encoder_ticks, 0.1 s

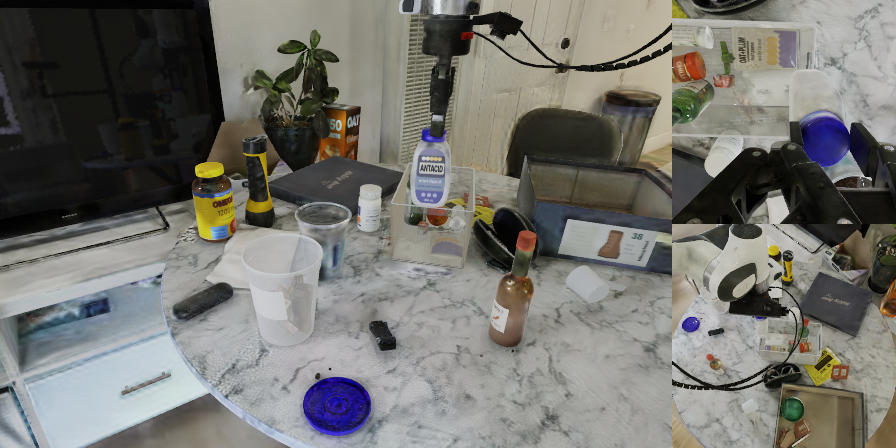R joints 0 15 1 -113 0 129 -35, 604 4 273, -2 1 -100, -58 82 1, 40. Camera 149 607 458, 69 -57 -45, -64 -77 0
2043,2221,2057,767,2050,3517,1646,40

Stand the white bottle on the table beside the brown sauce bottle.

2084,2087,2081,576,2040,3583,1726,0
